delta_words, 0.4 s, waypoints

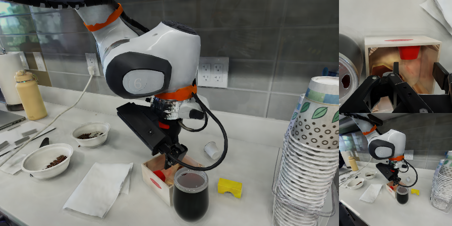R -35 337 449, -16 97 20, -62 -26 74, 50. Camera 441, -2 41 91, 100 4 0

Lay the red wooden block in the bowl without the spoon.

R left 9 down 70 away 11 tipnear 4 cw 1 tipright 3 open 1
